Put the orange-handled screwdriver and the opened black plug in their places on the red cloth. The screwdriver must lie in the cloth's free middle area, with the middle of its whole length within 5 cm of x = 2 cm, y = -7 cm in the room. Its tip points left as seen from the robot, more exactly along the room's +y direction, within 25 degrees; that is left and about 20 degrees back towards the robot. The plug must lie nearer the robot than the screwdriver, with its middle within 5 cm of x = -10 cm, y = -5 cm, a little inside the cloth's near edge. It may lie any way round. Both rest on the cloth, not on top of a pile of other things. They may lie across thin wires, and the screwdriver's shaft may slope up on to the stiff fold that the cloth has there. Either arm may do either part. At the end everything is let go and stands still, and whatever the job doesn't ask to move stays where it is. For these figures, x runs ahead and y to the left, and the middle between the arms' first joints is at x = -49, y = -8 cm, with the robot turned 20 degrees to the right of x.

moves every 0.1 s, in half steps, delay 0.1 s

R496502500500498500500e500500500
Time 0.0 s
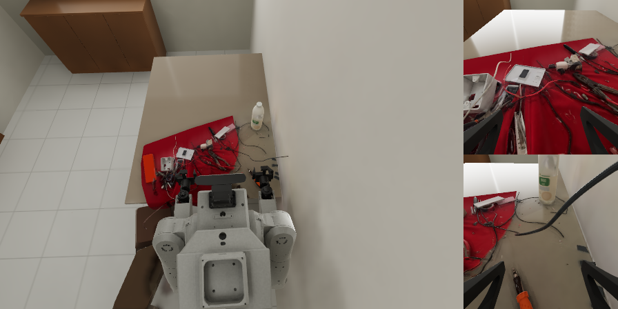C563 R545834396495536593600500506089e547824237 L422834390495534594600500506089e437825232

R488504498500490496500e504500500
R472506497498480494500e504500500
R454512494498472492500e504500502
R442518488496466490500e504500502
R433528480494460490500e504500502
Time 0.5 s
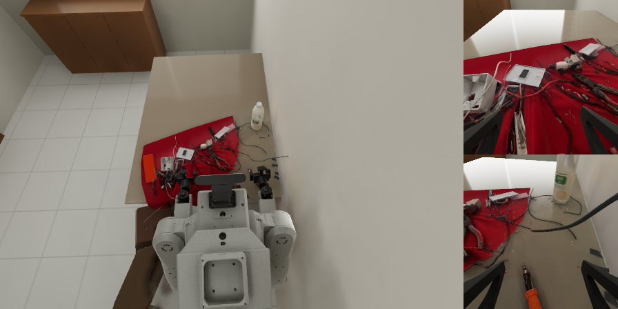C563 R535837394479539590597496525089e547824237 L422834390495534594600500506089e437825232

R429534471492454488500e502502504
R431540463487452486500e502502504
R432546453483452487500e502502504
R440548448484456489500e502502504
R452550444482458489500e502502502
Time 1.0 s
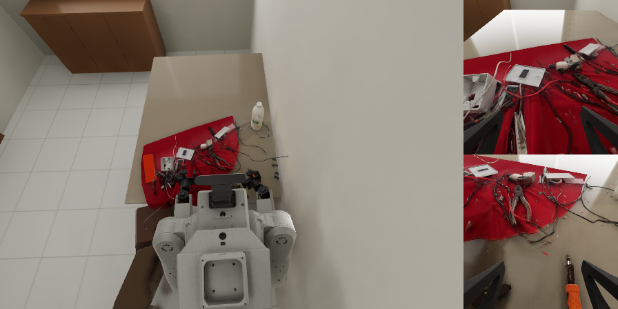C563 R516847384449551569577493563089e547825238 L422834390495534594600500506089e437825232

R460548439480460489500e502502502
R472540443482466489500e502502502
R480532451486472491500e502500502
R489526462488480494500e504500500
R495516476492488496500e504500502
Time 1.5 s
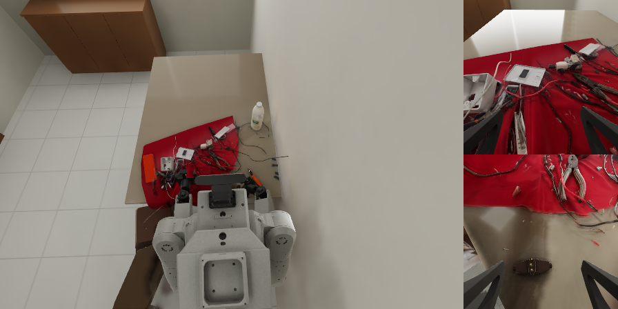C563 R508857372437563545557499582089e547825239 L422834390495534594600500506089e437825232

R502506490498496496500e504500500
R504500498
R506500498
R506500498
R506500498
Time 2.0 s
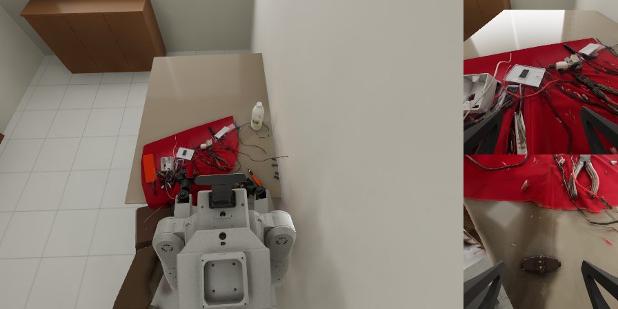C563 R507858370436565541554500584089e546825239 L422834390495534594600500506089e437825232

R506500498
R504500498
R504500498
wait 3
R494508502498498498460 L478500489500496500500
R486518503496496494460 L453498480500490500500
R484524503496498494460 L435498470500486500500
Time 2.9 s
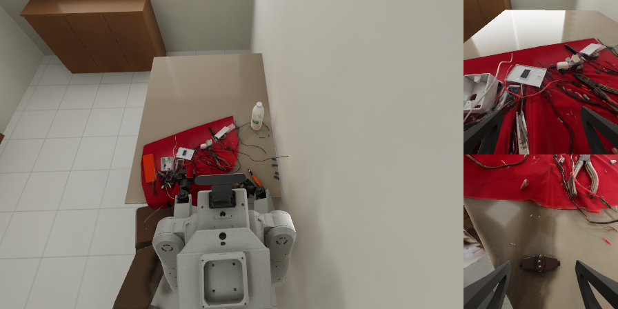C563 R507859370437566541554500584065e547825239 L419834390493534594600500507089e437825231

R488522504496498496475 L435500466500486500500
R494520502496498498491e514504509 L447500468500490498500e489488474
R496518502e514502507 L445500470500488498500e485488477
R500516502 L439498468500488500500
R502516500 L439498470500488502500
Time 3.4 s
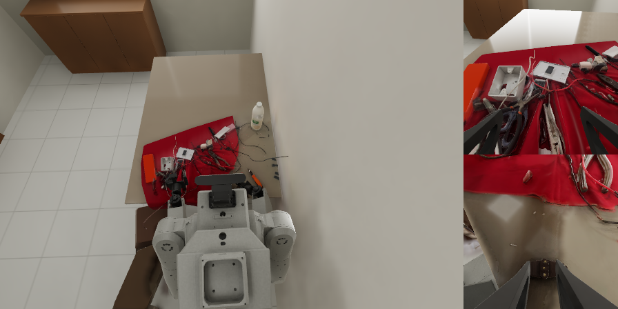C563 R504863370438569537552501585029e548826241 L404834382483534592598499519089e436822226

R500512500500500500488 L443498472500490502500
R500510500500500500488 L447500472500490500500
R500506500500500500475 L469498483500494498500
R500504500500502500482 L490500492
R500502500500502500495 L506500500
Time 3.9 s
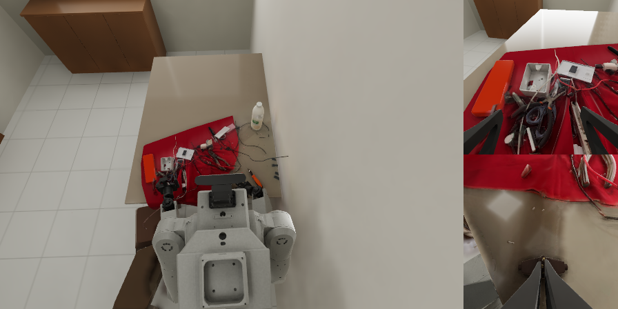C563 R505866370438569538552500585003e548826241 L390833377474534590596501527089e435821223

L506500500e494498496
Le494498496
hold
R500486500502500502497 L486486493500496502500
R500472500502500504497 L473472487
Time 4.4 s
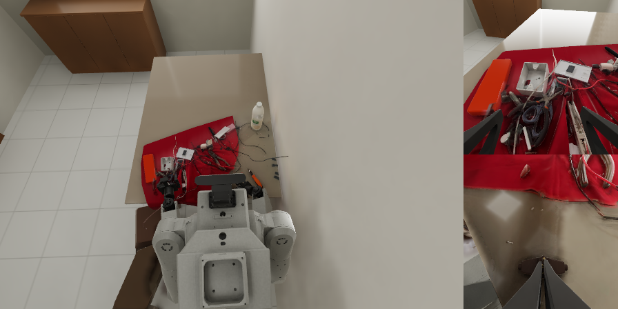C563 R505865370438569538553500585003e548826241 L391833377475534591596499527089e435821223

R498444500504500508497 L461460481500492500500
R498422500506500512497 L459458482500492500500
R502446500504500508497e512498496 L478474489
R502482498e512498498 L494492496
R502504498 L502504500
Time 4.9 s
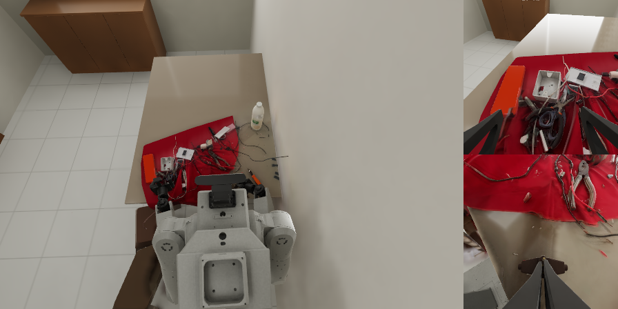C563 R504853371434563541553500585003e549826241 L383824373470533590595500531089e434820222

L502504500
hold
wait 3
R496500500e500500500
R484500503500498502497e500502508
R466500507502494502497e503506518
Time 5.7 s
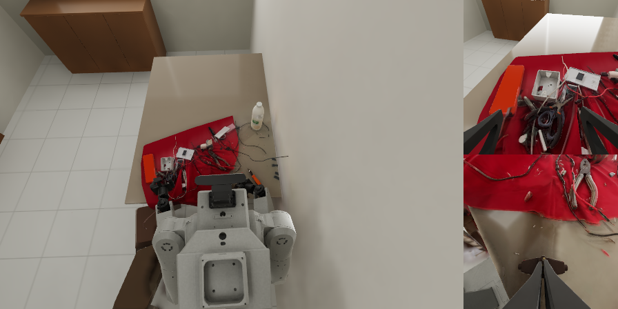C563 R504853371434564540553500585003e549826241 L384825373471533590595500531089e434820222

R450500514500490504497e503512530
R437496520502488504497e504516542
R427494523502488504497e504518550
R417496519502486504497e506516554
R415498517500484502497e506518560
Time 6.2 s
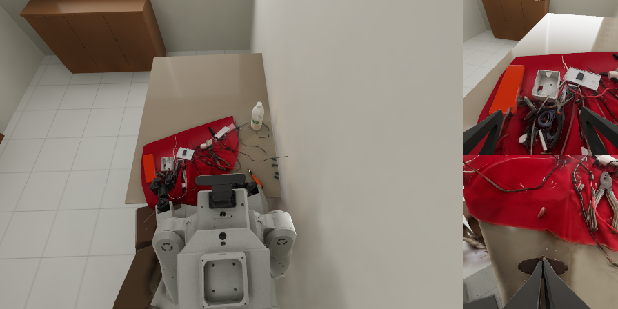C563 R488854372428561534544502590003e550829249 L384825373471533590595500531089e434820222

R415500515500482500497e508516566
R412500513502482500497e509516568
R414504509502482498497e509514568
R418508503502482496497e511510568
R426510501502482496497e511508568
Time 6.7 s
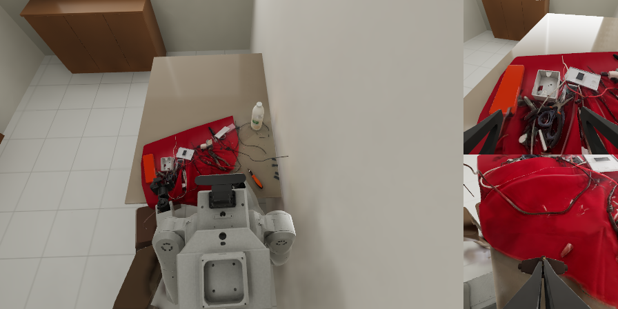C563 R462855373424562520527503596003e552832265 L384825373471533590595500531089e434820222

R434512496502482494497e510506566
R444516496502484492497e510504564
R450516496502486492497e510502560
R460518497502488492497e508502554
R470518499502490492497e508500546
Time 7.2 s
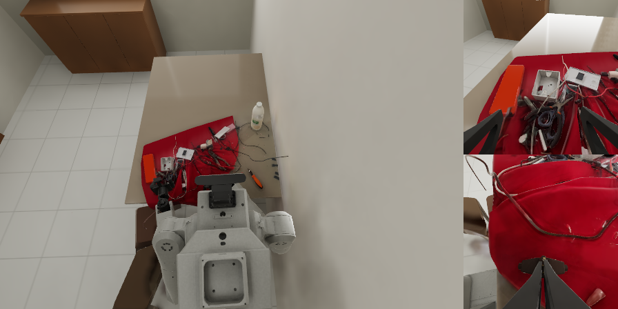C563 R447860369425566509513501599003e554833278 L384825373471533590595500531089e434820222

R478514499502492494497e505500538
R486512499502494494497e505498528
R494506500e503500518
R498502504e500500510
R500500504
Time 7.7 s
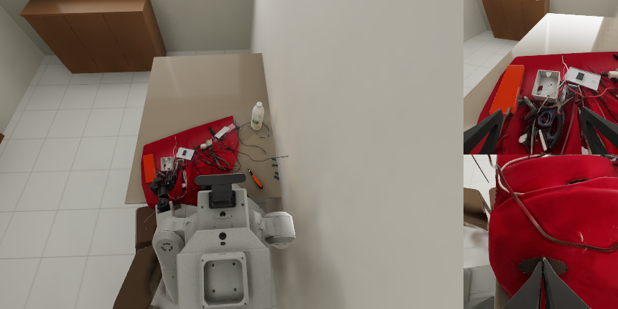C563 R443862368428569506509500600003e555833284 L384825373471533590595500531089e434820222

hold
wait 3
R500506502
R500514500
R500514500
R500510500
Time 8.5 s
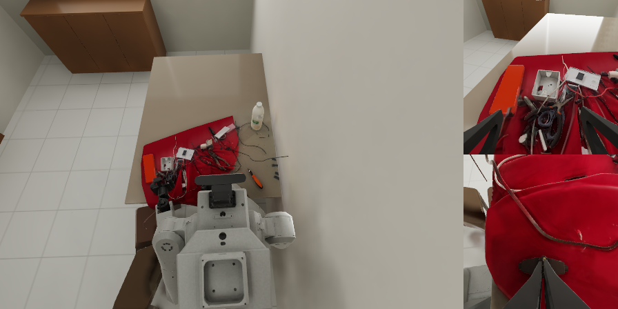C563 R443864369428569507509500600003e555833285 L384825373471533590595500531089e434820222

R498504500500498500525
R500502498500498500525
R500498498500498500519
hold
hold
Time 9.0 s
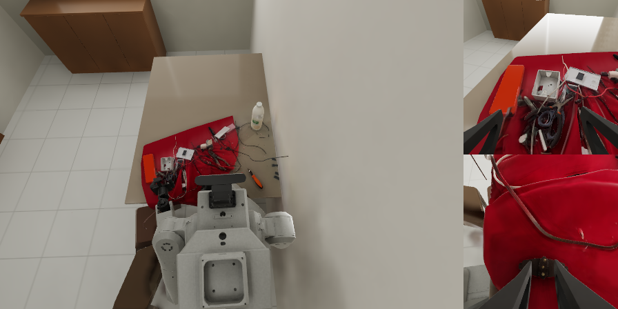C563 R443865369428569506509500600026e555833285 L384825373471533590595500531089e434820222

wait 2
R500486498
R500470500
R498442502500500504539
R498422502502500506539e492500500
R500446502502500504525e490502496
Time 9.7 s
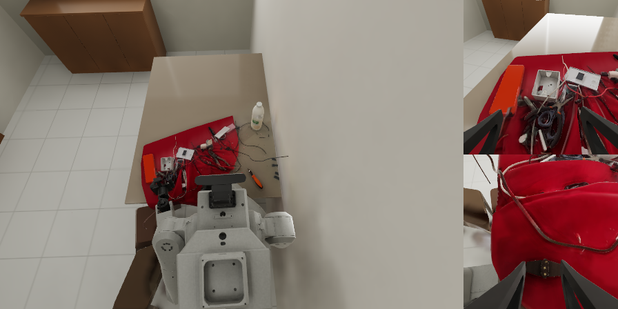C563 R443856367427568504506501600059e555833286 L384825373471533590595500531089e434820222

R500478506502502502506
hold
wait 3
R502502502498502500500e498500496
R510498510498506500500e498500490
R521494519500510502500e495500482
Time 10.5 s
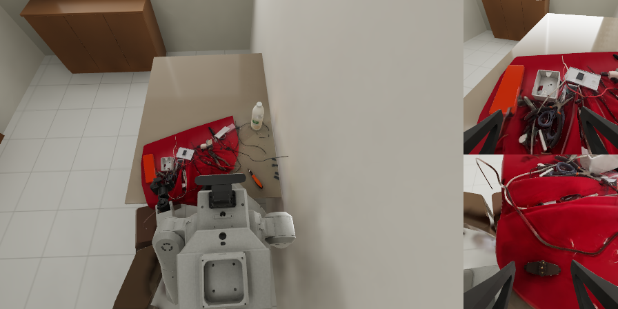C563 R444853369427568506509500600064e555833284 L384825373471533590595500531089e434820222

R535490531500516506500e495502472
R547488534498520508500e493500462
R557490536498524508500e490500454
R569492537498528508500e488500448
R585496537498530508500e488498442
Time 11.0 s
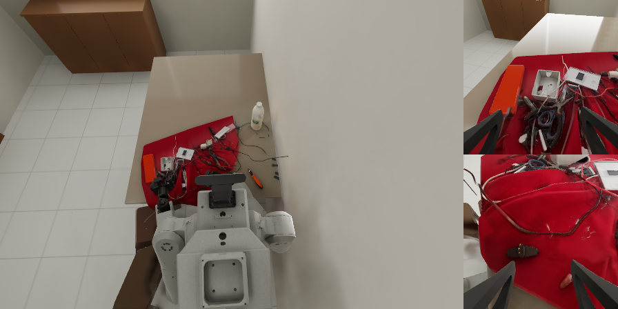C563 R458851379426564520528502596064e553833276 L384825373471533590595500531089e434820222

R599502534496532506500e490496438
R613508528496534504500e490494436
R623510521498536502500e489492432
R633514511498536500500e487488430
R638520501496536500500e487486430
